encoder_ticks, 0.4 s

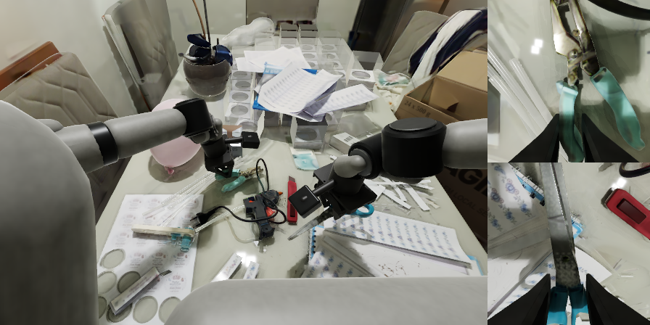R joints -72 62 -90 -135 -14 41 -63, 346 -127 88, 2 -4 -100, 90 43 0, 31. L joints -49 42 -59 -101 4 47 -55, 510 107 28, 4 -24 -97, -99 -14 -1, 19. Torso joints 560. Base. Camera 63 61 525, 70 0 -72, -1 -100 -1
1234,2758,1022,511,1894,2516,1335,31,1495,2521,1372,898,2090,2586,1420,19,560,0,0,2048

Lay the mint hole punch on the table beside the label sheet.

1234,2758,1022,511,1894,2516,1335,27,1479,2607,1374,854,2118,2552,1398,10,560,0,0,2048
